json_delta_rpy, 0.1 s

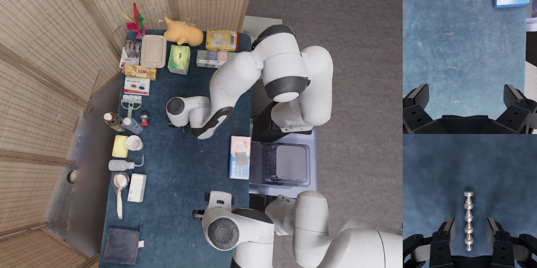R 519 -136 31, 0 -1 -100, -95 -31 1, 36. L 338 245 326, 3 2 -100, -100 3 -3, 85. Camera 394 123 1225, 2 -18 -98, -99 -11 0

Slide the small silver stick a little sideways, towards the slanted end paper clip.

{"right": {"position": {"x": 0.0, "y": 0.1, "z": -1.1}, "grip": 0.43}}
